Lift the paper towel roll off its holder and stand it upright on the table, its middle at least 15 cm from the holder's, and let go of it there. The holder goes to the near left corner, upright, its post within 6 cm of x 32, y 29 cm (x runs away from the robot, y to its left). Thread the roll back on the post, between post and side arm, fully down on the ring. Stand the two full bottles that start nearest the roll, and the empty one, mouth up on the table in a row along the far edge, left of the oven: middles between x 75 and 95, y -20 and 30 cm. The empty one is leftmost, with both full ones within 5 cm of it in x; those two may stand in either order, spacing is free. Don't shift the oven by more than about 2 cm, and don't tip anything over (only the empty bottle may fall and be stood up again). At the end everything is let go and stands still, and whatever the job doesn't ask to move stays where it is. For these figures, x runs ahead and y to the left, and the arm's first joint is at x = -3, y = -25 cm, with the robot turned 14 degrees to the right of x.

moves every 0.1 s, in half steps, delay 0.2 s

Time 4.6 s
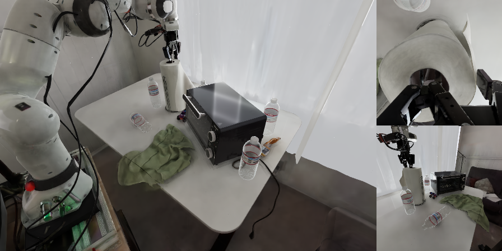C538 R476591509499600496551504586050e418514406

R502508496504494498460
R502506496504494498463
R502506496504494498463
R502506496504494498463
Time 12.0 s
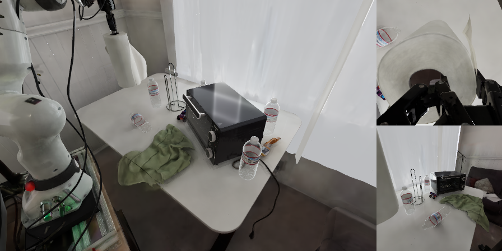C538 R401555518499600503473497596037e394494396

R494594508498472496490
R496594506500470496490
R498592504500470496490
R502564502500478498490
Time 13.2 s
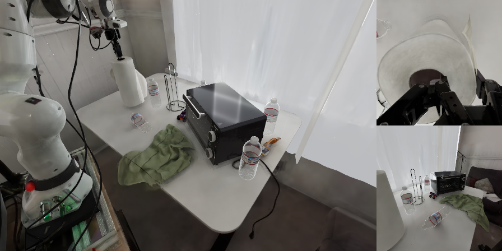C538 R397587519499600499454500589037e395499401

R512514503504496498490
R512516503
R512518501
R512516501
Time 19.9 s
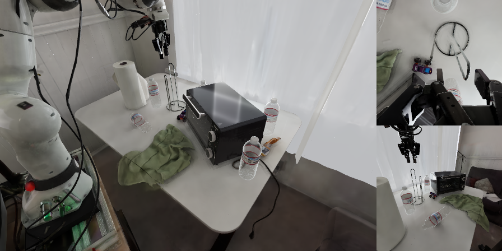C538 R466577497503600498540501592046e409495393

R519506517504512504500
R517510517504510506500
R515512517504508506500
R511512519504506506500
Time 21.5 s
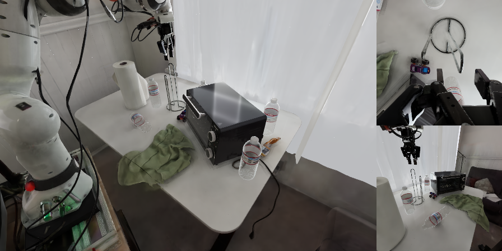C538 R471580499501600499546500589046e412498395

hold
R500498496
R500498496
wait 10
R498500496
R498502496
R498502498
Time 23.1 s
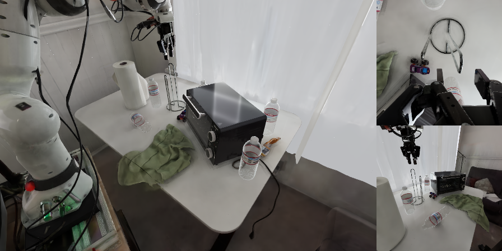C538 R471579499501600500546500589046e412498395

R504508506500504500500
R509514514500508500500
R513522517500512500500
R517530523500512500500
R517544525500510500500
R517554527502508500500
R515558527502506500500
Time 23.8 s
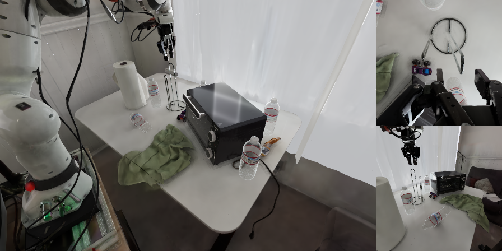C538 R471581499500600498550501587046e413499396

R515558527
R515550525
R513542523506502498500
R513528521506502498460
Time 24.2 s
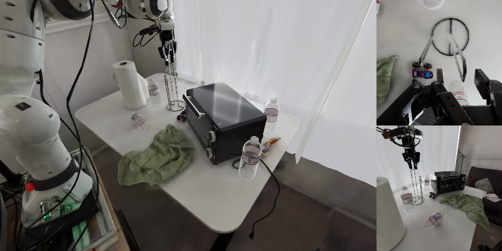C538 R472589499499600497551503586046e414501398

R511518519506502498460
R509512518504502498460
R509510516504502498468
R509510516504502498478
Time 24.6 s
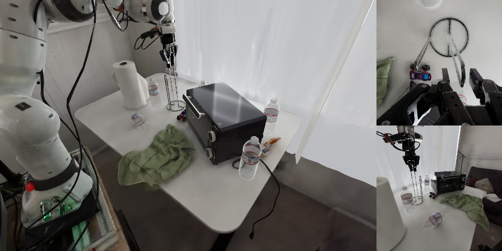C538 R472591500499600497551503586023e414502399

R509510516504502498488
R507510514504502498494
R507508512504502498494
R505508510502502500494
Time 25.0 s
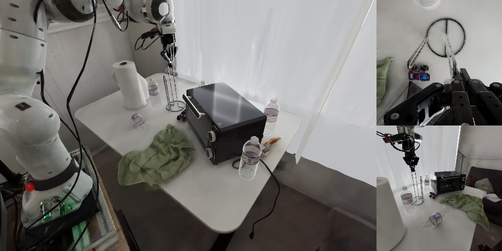C538 R473591501500600498552501586006e415503399

R502508508
R500506506
R500506506
R500506506
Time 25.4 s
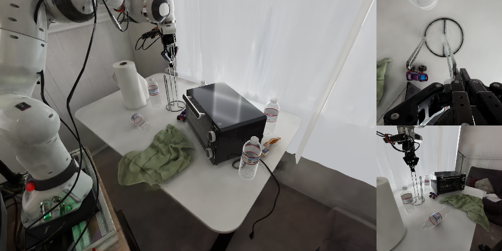C538 R473591501500600500552500585006e415503399

R500488504
R500470504
R500436500
R500404498
R498408492
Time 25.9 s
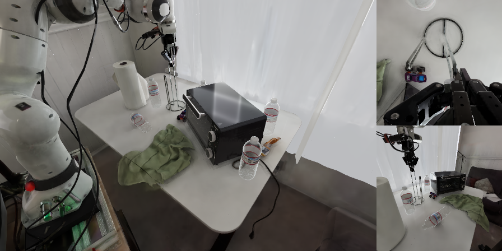C538 R474591503500600500553500585006e415503399

R495426490
R495452484
R493466482
R493470480
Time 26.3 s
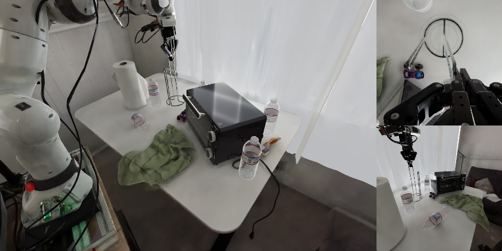C538 R474583504500600501552499585006e415503399

R493470482
R495472484
R495478486
R497486490
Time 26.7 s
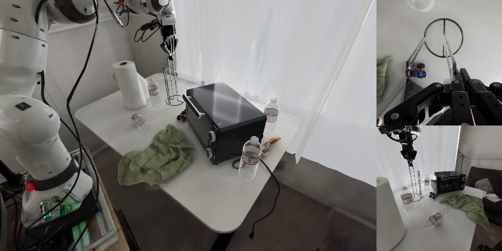C538 R474581503500600500552500585006e415503399

R500494494
R500502496
R500506498
R500508498
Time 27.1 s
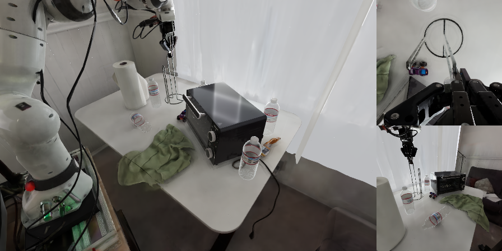C538 R473578502500600500553501585006e414502398

R500506498
R502506498
hold
hold
hold
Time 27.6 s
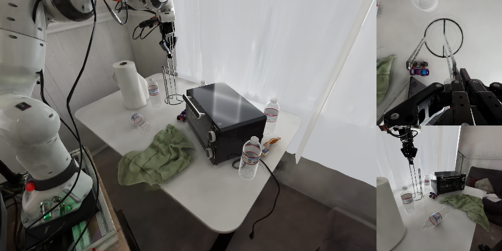C538 R473579502499600499553501585006e414502398

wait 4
R506474494
R509448484
R510428461
R507418442
R494424422
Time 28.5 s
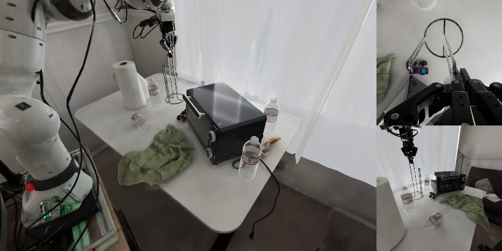C538 R474575501501600500553499585006e414500396

R483436407
R461454402
R443466399496496502494
R433474403
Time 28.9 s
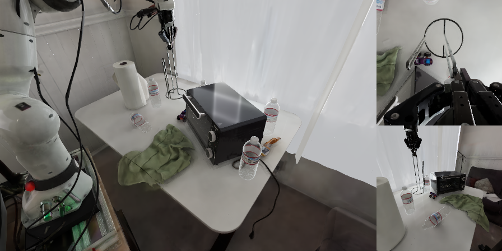C538 R475565492501600501554499584006e411493389

R422482414
R412488426
R407492437
R401494445
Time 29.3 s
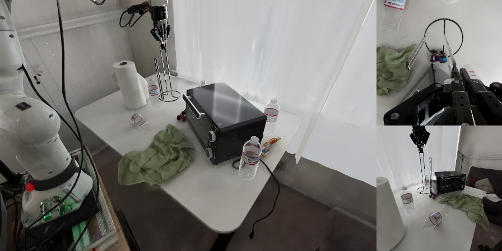C538 R466561480500600499552501585006e405485378

R399496453502502498494
R402496459
R402498467
R403498473502504498494
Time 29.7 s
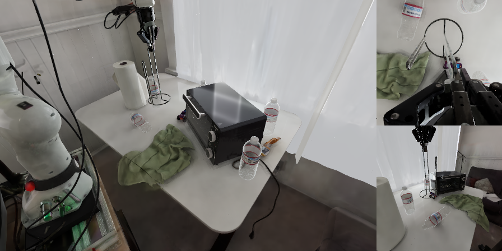C538 R451561473499600499552502586006e398480368

R405498477
R403500485502504496494
R403500489502504496494
R406500495502504496494
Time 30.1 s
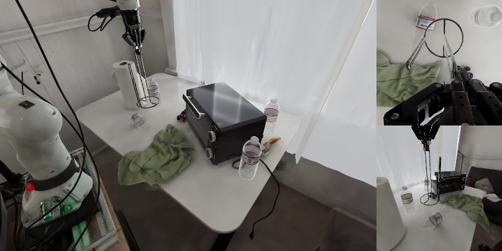C538 R437562469499600498552502585006e393477360

R406498499502504496494
R406498503504504496494
R408498507504504498494
R407498513504504498494
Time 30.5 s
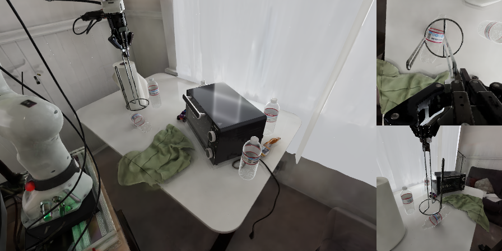C538 R422563468499600498553502585006e390476356

R405498517
R405498521
R403500525502506500494
R403500529502506502494
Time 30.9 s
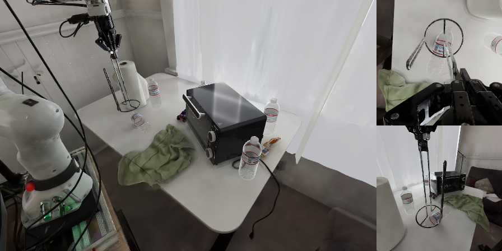C538 R408565469501600498553501585006e387476354

R404500533502506502494
R404502539504504502494
R402504545502504504494
R404506549502504504494
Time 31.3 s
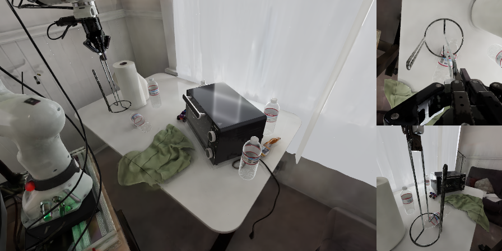C538 R394566471502600499554500584006e386476354

R405508555502506504494
R403506563500506504494
R403504567500506504494
R406506573500504504494
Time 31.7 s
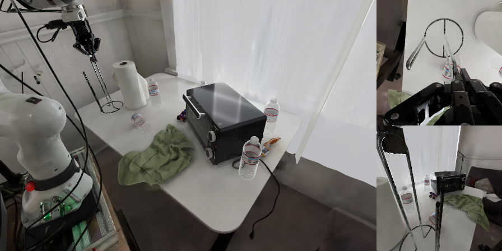C538 R381568474502600499555499584006e385477357

R408508577
R412510581
R414516584
R416520586500504502494
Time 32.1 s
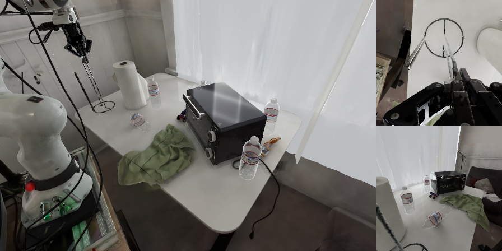C538 R367571480501600499555500583006e384478364

R418524588
R424536588
R432544584
R442548579
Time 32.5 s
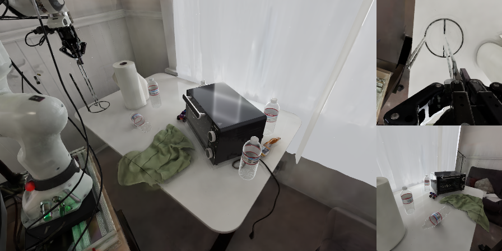C538 R356575488502600499556500583006e383481374

R455536566
R469534556
R480530545
R486528537
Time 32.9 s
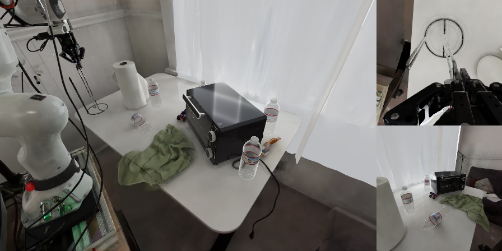C538 R350583494502600499556500583006e383485383

R488524533
R487520529
R487516527
R489512527
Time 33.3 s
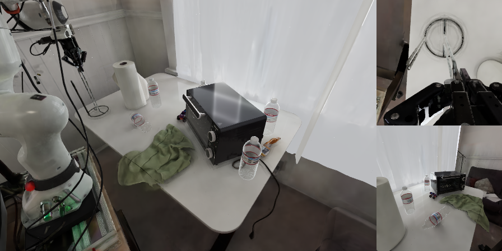C538 R349588495501600499556500583006e383487386

R491512524
R491514522
R493512522
R493508520
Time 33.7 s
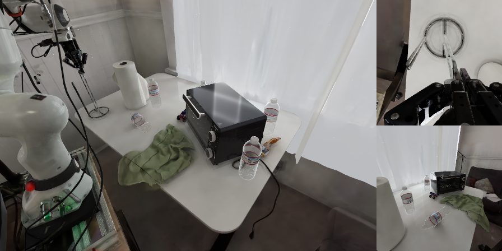C538 R349590496501600499556501583006e383487387

R493504520
R493500518
R493500518
R493500518
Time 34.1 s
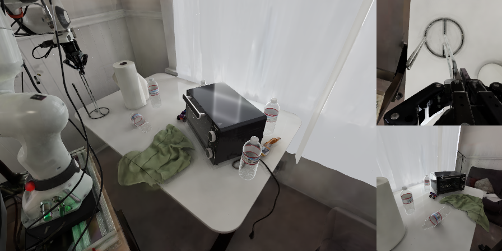C538 R349591496501600499556501583006e383488388

R493500518
R495500516
R495500514
R495500512
R496500508
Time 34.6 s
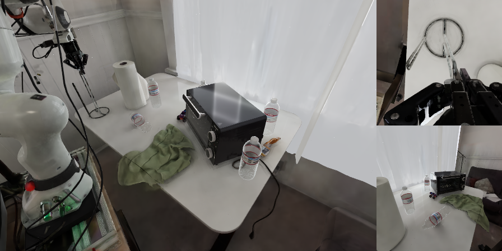C538 R349591497501600499557500582006e383488389

hold
hold
R502498496
R502498494
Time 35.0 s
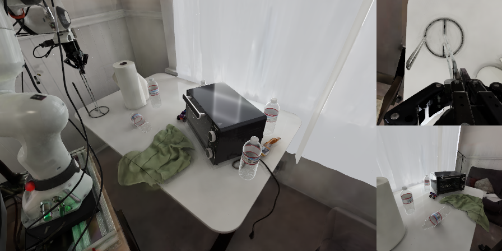C538 R348591499500600500557500582006e383489390

R502498494
R502498494
R504498494
R504498496
R504498496
R504498496
R504498496
R504498496
R504498496
R502500496
R502500498
